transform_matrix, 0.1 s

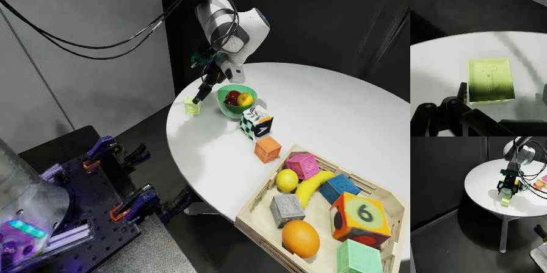R 569 156 61, -33 49 -81, 81 59 3, 88. Camera 149 -385 488, 47 56 -69, 76 -65 -1
matrix: -0.486 0.810 -0.326 0.569 0.648 0.585 0.488 0.156 0.586 0.026 -0.810 0.061; gripper: 0.088

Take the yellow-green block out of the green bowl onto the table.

matrix: -0.469 0.812 -0.347 0.557 0.654 0.583 0.482 0.153 0.594 -0.001 -0.804 0.113
